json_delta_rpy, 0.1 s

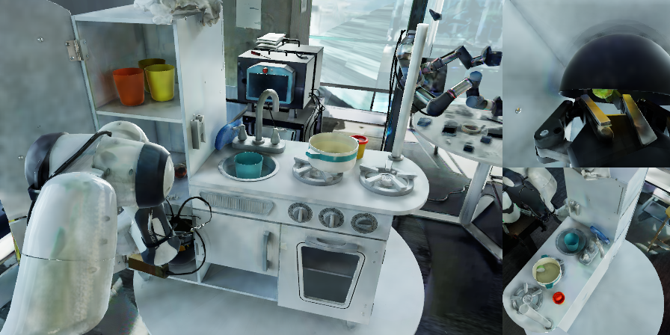R 650 252 -305, 82 -11 -56, 6 99 -11, 47. Camera -126 -337 486, 80 36 -49, 41 -91 0

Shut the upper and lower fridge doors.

{"arm": {"position": {"x": -17.0, "y": 2.3, "z": 11.5}, "grip": 0.52}}
